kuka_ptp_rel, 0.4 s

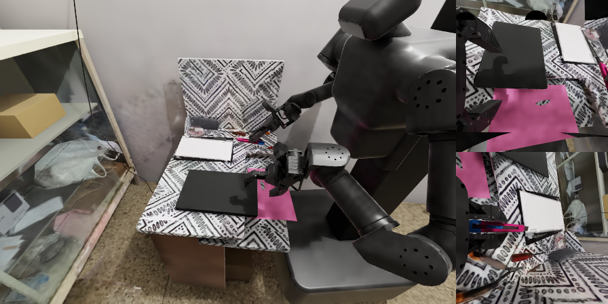R joints 54 -30 -8 -137 -51 23 -34, 283 -335 118, 68 -13 -73, -26 -96 -8, 25. L joints -13 42 -61 -135 -53 60 -60, 321 49 129, 40 -29 -87, -89 9 -44, 108. Camera 457 555 734, -4 -78 -62, -100 5 0

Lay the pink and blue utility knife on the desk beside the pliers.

R: PTP_REL {A1 -1.80, A2 2.22, A3 1.96, A4 4.64, A5 3.13, A6 -1.67, A7 2.62}
R: GRIP(1.7)
L: PTP_REL {A1 -13.11, A2 -9.35, A3 -9.81, A4 11.84, A5 -6.37, A6 -1.71, A7 -14.27}
